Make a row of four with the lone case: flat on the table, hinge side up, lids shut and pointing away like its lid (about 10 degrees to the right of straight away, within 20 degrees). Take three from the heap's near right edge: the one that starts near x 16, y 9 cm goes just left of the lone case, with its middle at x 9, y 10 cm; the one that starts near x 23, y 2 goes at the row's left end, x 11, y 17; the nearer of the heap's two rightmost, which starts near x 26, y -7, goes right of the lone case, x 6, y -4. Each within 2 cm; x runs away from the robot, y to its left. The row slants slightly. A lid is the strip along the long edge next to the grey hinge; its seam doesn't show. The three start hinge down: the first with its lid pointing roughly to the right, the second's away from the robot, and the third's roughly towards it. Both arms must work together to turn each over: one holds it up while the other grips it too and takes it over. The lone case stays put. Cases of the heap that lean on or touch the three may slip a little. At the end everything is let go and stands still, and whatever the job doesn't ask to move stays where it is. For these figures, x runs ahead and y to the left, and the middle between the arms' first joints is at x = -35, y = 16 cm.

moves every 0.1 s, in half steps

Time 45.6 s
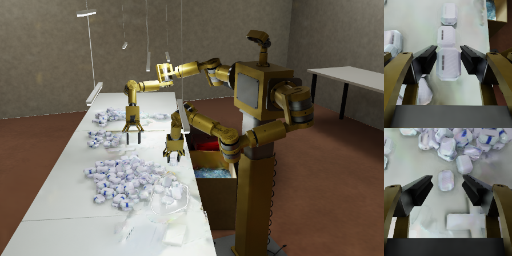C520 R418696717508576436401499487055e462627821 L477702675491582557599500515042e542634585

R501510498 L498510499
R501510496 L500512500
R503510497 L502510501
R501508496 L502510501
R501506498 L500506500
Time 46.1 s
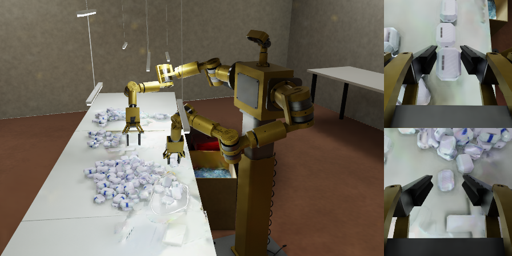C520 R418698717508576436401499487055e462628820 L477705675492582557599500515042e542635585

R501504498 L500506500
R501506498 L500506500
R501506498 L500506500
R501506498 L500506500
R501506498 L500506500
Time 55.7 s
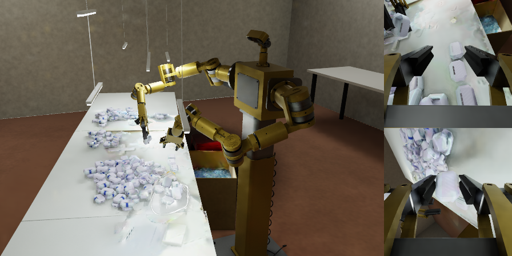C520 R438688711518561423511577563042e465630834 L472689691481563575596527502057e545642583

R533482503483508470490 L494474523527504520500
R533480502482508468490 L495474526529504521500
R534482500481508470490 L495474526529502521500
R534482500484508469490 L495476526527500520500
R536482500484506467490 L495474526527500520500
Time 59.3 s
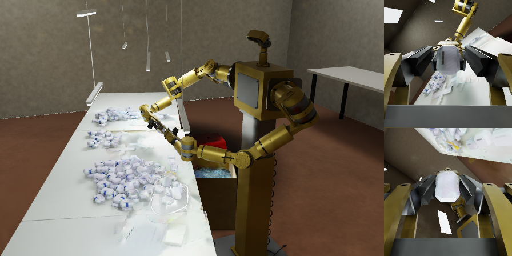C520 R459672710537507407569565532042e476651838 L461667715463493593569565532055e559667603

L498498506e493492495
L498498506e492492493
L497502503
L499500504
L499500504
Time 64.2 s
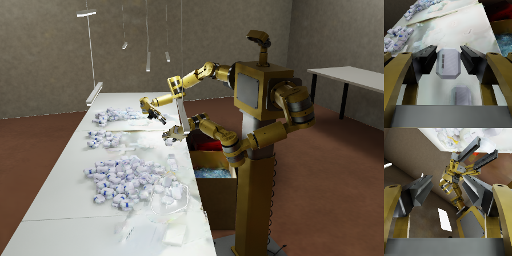C520 R457663730537506407569565532056e481653848 L468691723466554577593529520042e543641596

R502494513 L505516517487494489490
R502494513 L505516517487496489490
R502494513 L505516517487496489490
R500494513e507508505 L505516517487494489490
R500496513e508512501 L505516517489494490490
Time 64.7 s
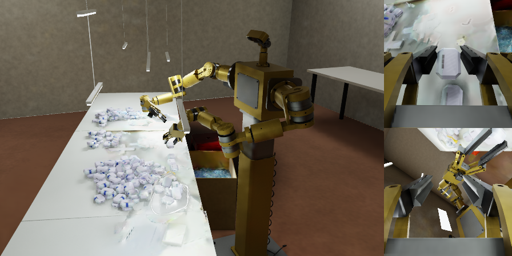C520 R457661733537507407569565532056e482652850 L469697725469566569595522522042e540635606

R500494511 L503516516489494490490
R501498509 L502510511492496493490
R501498509 L502506511494496493490
R501496509 L503512510492496493490
R501496509 L504510512492496493490
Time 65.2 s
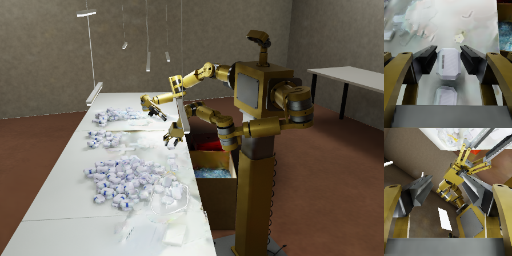C520 R458660735537506407569565532056e483653851 L470702728472574561595515526042e540630617

R501498504e506514496 L501504509495498496490e498476523
R499500504e505516491 L500504506e497484508
R497498501 L496508499
R499500502 L499510497
R499498504 L499510497
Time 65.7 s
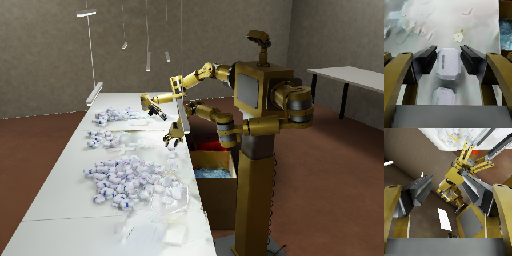C520 R458660737537507407569565532056e483654851 L470703729472576559595514526042e540627621

R499498504 L500510500
L500506500
R499500502 L500506500
R499498502 L500508500
R499498504e504512495 L500508500e497492497
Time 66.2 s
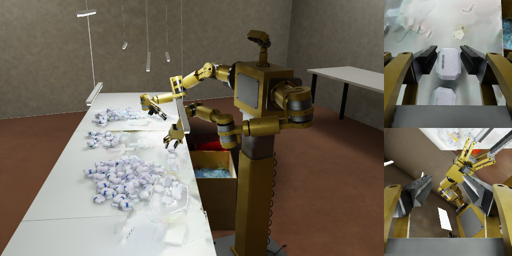C520 R457659737537507407569565532056e483654851 L470706729473576559595514526042e540628621

Re505512493 L502506501e497490497
L497504497
R499500502 L498504499
L498504499
hold
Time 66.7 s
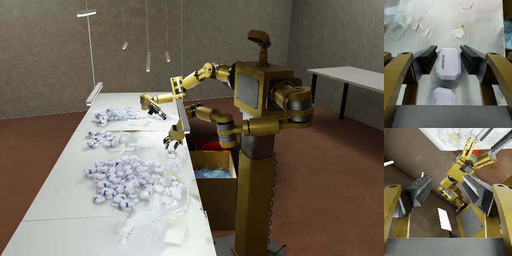C520 R457659738537507407569565532056e483655850 L470707729472576559595514526042e540627621

R499498502 L500504500
L500504500
L500504500
R499500502 L500504500
R499498504 L500506500e497490497
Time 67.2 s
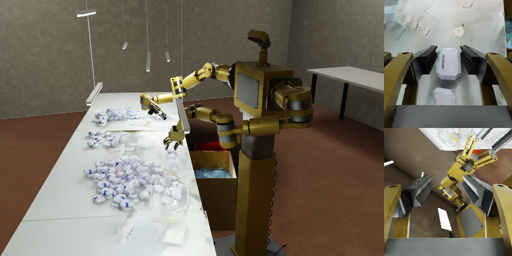C520 R457659738537506407569565532056e483655850 L470708729473576559596514526042e540628621

L500506500e497490497
L497502497
hold
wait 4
L500500500500500500514
L500500500500500500512
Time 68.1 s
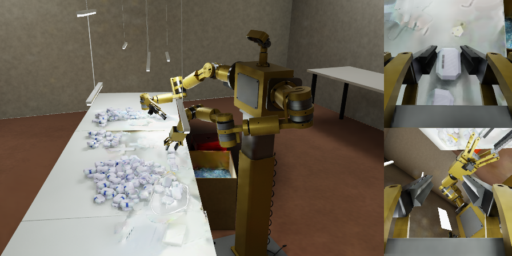C520 R457659738537506407569565532056e483655850 L470709729473576559596514526046e540627622

L500500500500500500511
hold
hold
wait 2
L500486500
L500472500
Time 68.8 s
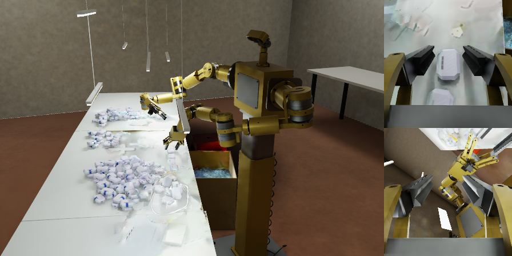C520 R457659738537506407569565532056e483655850 L470707729473576559596514526052e540625620

L502442490
L505418481
L508410456
L514410437
L503448456
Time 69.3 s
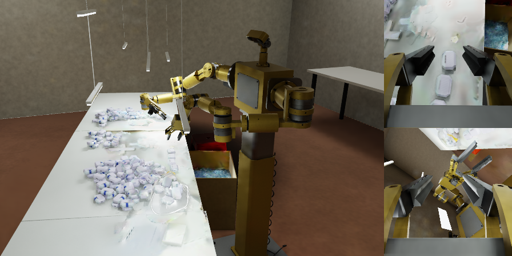C520 R457659738537506407569565532056e483655850 L474688720473576559596514526052e536615608

L493484485
hold
hold
hold
hold
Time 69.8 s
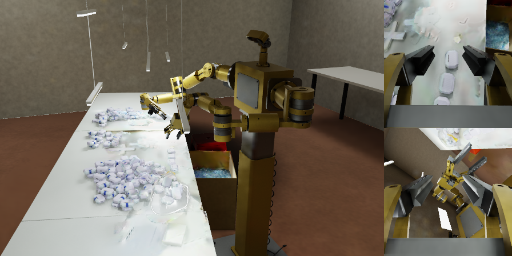C520 R457659738537506407569565532056e483655850 L473687719473576559595514526052e536614606

hold
hold
hold
hold
hold
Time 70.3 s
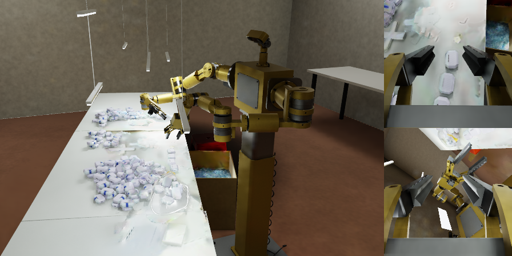C520 R457659738537506407569565532056e483655850 L473687719473576559595514526052e536614606

hold
hold
hold
hold
hold
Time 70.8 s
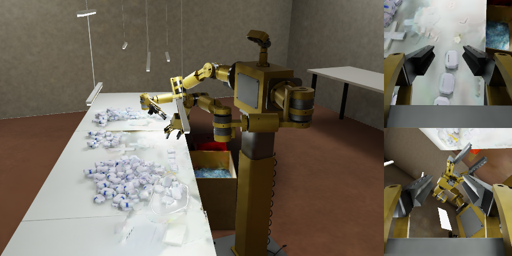C520 R457659738537506407569565532056e483655850 L473687719473576559595514526052e536614606

done
